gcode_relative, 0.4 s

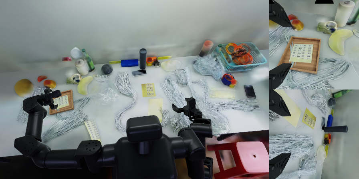R 377 -336 148, 79 22 -57, 29 -96 3, 108. L 521 644 160, 52 15 -84, -81 -23 -54, 108. Camera -109 35 1207, 51 -4 -86, -11 -99 -3

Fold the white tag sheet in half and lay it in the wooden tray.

M2
